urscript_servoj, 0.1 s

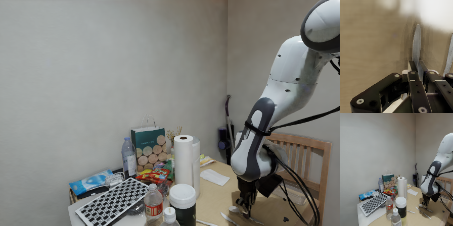R joints -9 33 -3 -133 6 165 -19, 482 -113 25, -3 0 -100, -5 100 0, 9. Camera 175 471 539, 80 -58 -15, -59 -80 -4
servoj([-0.1640, 0.5748, -0.0469, -2.3182, 0.1034, 2.8728, -0.3345])
rq_move(228)

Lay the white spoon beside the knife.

servoj([-0.1808, 0.5997, -0.0283, -2.3013, 0.1132, 2.9040, -0.3451])
rq_move(169)
